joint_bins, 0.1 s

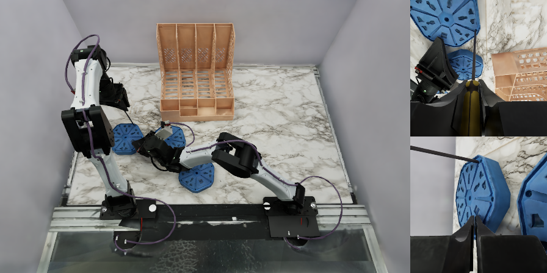R joints 71 142 93 28 29 74, 263 297 44, 72 61 -33, 5 -52 -85, 0. L joints 9 109 107 -87 4 -73, 351 325 177, 1 -5 -100, 99 -12 2, 17. Camera -217 57 967, 48 -4 -88, -3 -100 3

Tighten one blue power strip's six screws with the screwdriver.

128 128 128 128 128 128 0 127 129 128 127 128 128 1
